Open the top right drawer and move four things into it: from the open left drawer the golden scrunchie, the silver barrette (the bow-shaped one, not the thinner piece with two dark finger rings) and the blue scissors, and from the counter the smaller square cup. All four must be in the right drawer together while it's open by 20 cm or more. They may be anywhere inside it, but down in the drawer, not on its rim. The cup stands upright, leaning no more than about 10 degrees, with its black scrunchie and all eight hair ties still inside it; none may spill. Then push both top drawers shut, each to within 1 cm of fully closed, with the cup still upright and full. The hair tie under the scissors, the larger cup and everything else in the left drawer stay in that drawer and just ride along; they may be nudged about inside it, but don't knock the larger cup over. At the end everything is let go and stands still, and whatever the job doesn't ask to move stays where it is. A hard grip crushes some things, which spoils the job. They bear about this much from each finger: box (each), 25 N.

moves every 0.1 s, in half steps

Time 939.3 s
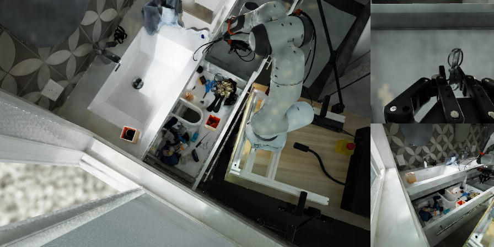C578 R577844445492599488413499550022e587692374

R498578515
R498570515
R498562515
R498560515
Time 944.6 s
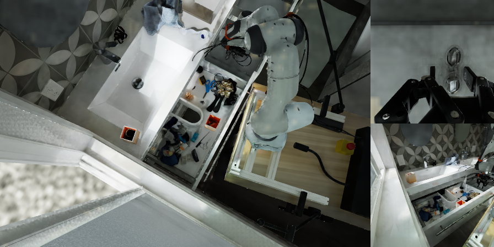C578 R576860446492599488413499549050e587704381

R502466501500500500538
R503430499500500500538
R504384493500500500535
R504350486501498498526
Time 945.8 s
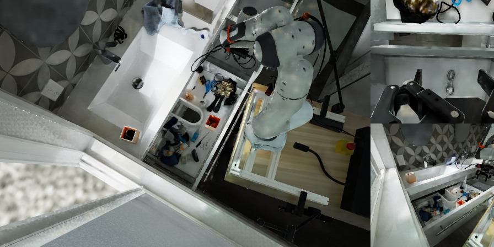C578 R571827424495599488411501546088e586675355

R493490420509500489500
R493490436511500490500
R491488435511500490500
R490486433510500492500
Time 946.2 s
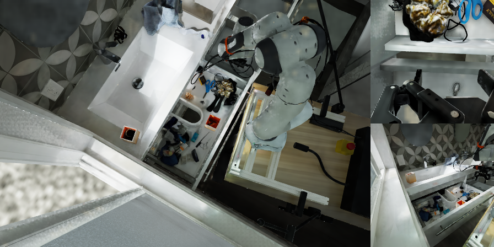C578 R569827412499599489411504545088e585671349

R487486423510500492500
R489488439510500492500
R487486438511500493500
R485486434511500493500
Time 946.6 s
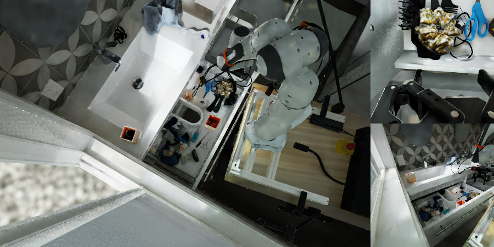C578 R567827400503599490411507545088e584668343

R483488426511500493500
R485488441510500495500
R483504444508500498500
R484518450506502499500
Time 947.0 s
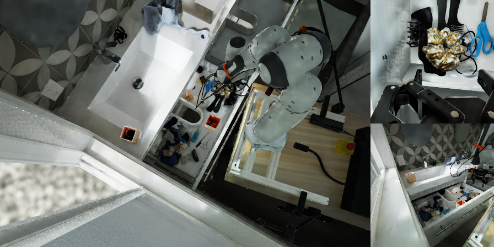C578 R565828388506599491411509544088e584666338

R485528455
R484530462
R484524480
R485530498503502502500
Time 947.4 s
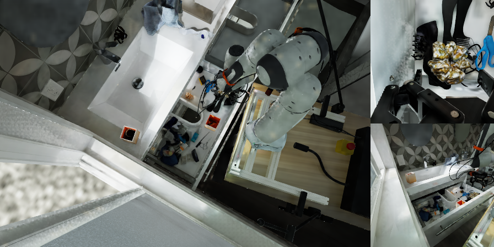C578 R565831380506599491410510543088e582666337

R485534509
R488538516501502503500
R491538518
R492536524
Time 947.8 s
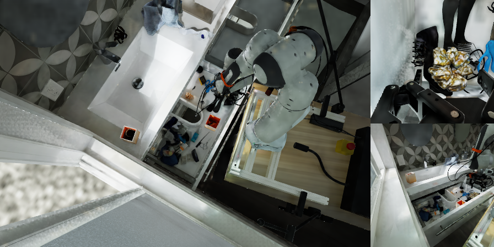C578 R564834378506599490411510544088e580668340

R490534527
R487532528501500503500
R487532528
R486528529
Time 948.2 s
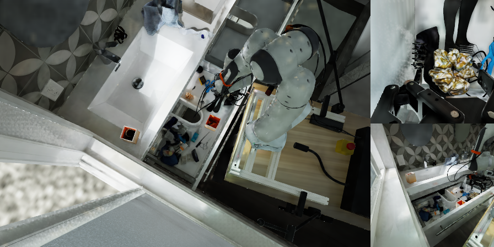C578 R565837377506599488411510545088e579670343

R486522529
R487518528
R486514527
R486512527
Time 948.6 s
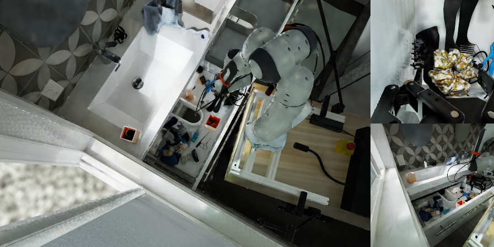C578 R564839378506599488411510544088e578671345

R487510528
R490510524
R495508516
R497506508
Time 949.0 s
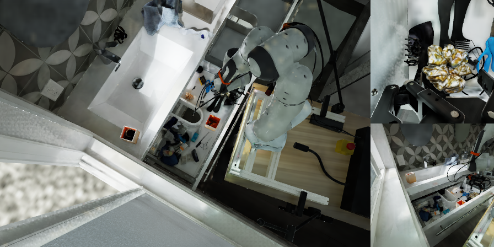C578 R563840381505599490411509545088e578672347

hold
hold
hold
R499496497
R499496497
R501496498
hold
hold
R501496498
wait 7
R502498497
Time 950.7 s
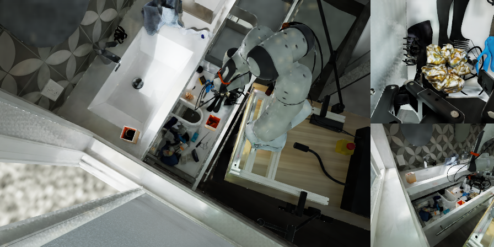C578 R563840381505599490411509544088e577672348

hold
hold
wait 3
R495528492
R491548485
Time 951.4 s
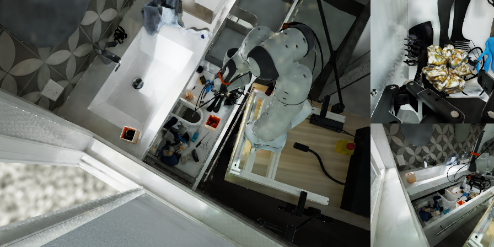C578 R563840381505599490411509544088e577672348

R491554485
R492566486
R496568495
R494566501
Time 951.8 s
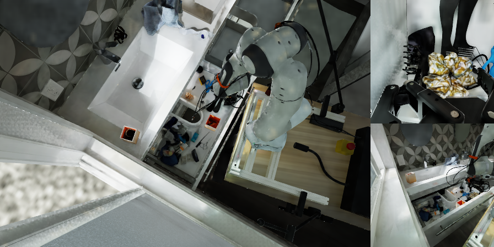C578 R563846378505599490411509544088e574676352

R493562507
R491552511
R491548511
R491544511
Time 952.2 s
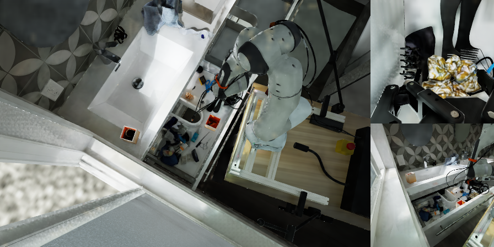C578 R563851378506599490411509544088e572681356

R492542509
R492542509
R490544508
R490540508
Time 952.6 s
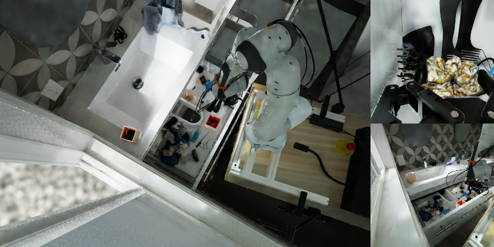C578 R563853378506599490411509544088e571683359

R491536506
R491530506
R493526507
R493522507
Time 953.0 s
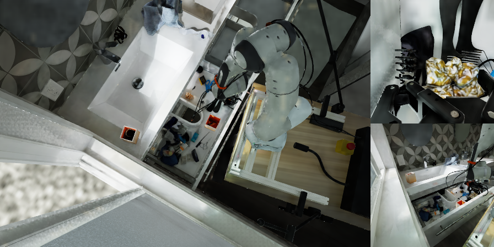C578 R563855378506599490411509544088e570685360

R491522506
R494520506
R495516504
R499510502
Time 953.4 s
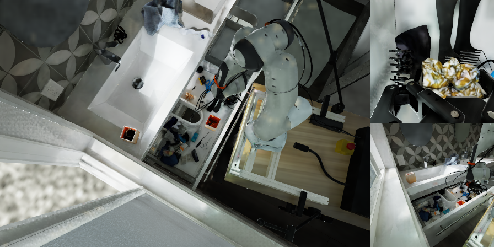C578 R562857379505599490411509545088e570687362

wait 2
R500494500
R500494500
R500494500
R500494500
R500494500
R500494500
R500494500
R500494500
R501494498
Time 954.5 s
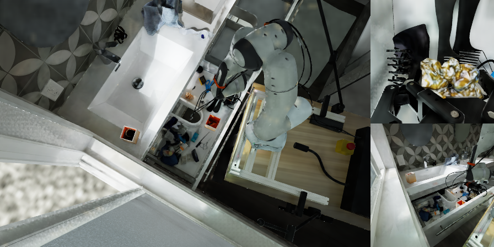C578 R562858379505599490411509545088e570688363

R501496498
R502496497
R503498495
R503498495
R503498495
R503498495
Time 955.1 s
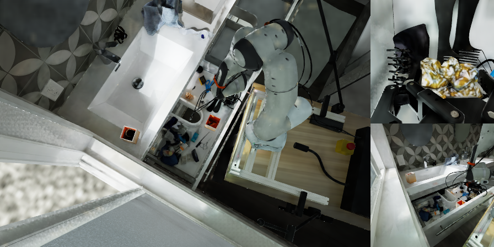C578 R562857379505599490411509545088e570687363

hold
hold
hold
hold
hold
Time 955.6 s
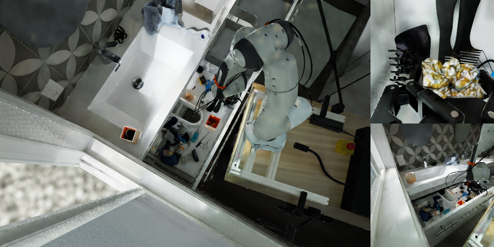C578 R562857379505599490411509545088e570687362

R500502500500502500460
R500502500500502500460
R500502500500502500460
R498502499500500500460
